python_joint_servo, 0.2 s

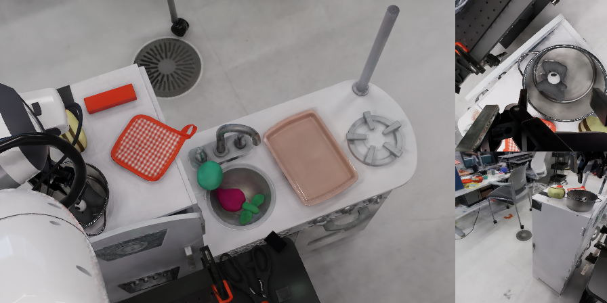R joints 14 1 -2 -128 -7 120 58, 477 73 124, -15 -13 -98, 66 72 -20, 69. Camera 96 -65 1054, 35 -13 -93, -34 -94 0
arm.servo_j([0.241, 0.021, -0.042, -2.229, -0.117, 2.086, 1.004])
arm.gripper.move(0.069)

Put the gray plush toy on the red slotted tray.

arm.servo_j([0.243, 0.059, -0.040, -2.175, -0.143, 2.074, 1.022])
arm.gripper.move(0.068)
